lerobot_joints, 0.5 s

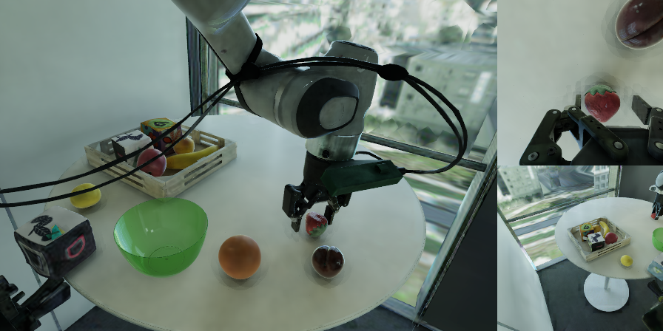R joints -27 46 6 -91 -5 135 -74, 639 -253 23, -2 3 -100, -83 56 3, 74. Camera 153 -404 430, 73 47 -49, 56 -83 4
{"j1.pos": -27.4, "j2.pos": 45.9, "j3.pos": 6.0, "j4.pos": -90.9, "j5.pos": -4.9, "j6.pos": 134.5, "j7.pos": -73.9, "grip.pos": 84}

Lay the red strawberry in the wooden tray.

{"j1.pos": -26.6, "j2.pos": 46.7, "j3.pos": 5.3, "j4.pos": -90.6, "j5.pos": -5.6, "j6.pos": 136.6, "j7.pos": -73.2, "grip.pos": 13}
